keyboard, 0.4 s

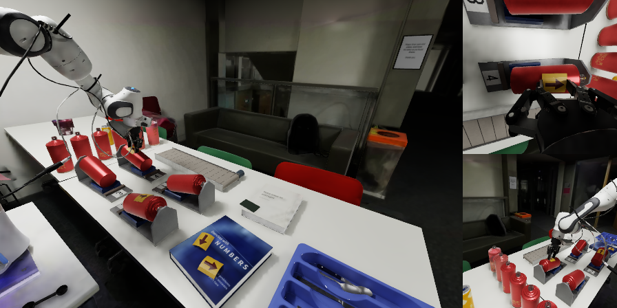R -538 434 995, -25 95 17, -80 -30 52, 57. Camera 570, 1 41 91, 100 -2 0

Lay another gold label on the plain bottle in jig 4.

> z13
